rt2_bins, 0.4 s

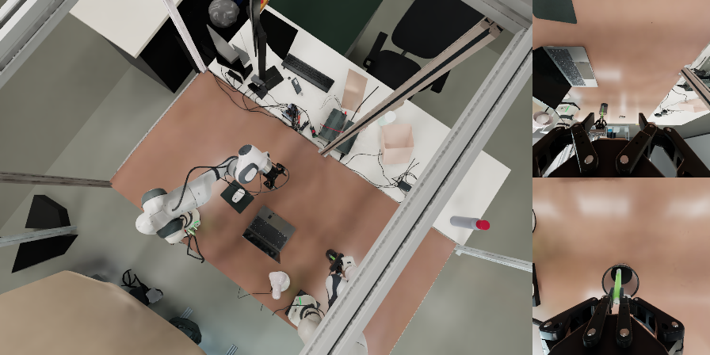R 381 -488 136, -1 0 -100, 100 3 -1, 14. L 569 142 354, 1 -65 -76, 100 2 0, 86. Camera 455 166 1528, 7 5 -100, 59 -81 0

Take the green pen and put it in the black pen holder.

0 128 128 126 128 128 128 255 128 128 128 128 128 128 1
